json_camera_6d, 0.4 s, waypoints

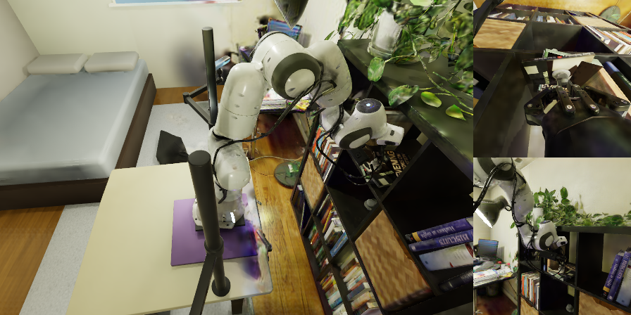R 599 6 972, 52 50 69, -18 -73 66, 20. Camera 1156, 0 -69 -72
{"arm": {"position": [0.599, 0.006, 0.972], "rotation": [-0.837, 0.467, 0.285, -0.181, -0.728, 0.661], "gripper": 0.020}}

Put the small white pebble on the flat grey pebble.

{"arm": {"position": [0.607, 0.007, 0.976], "rotation": [-0.826, 0.500, 0.259, -0.218, -0.708, 0.672], "gripper": 0.000}}
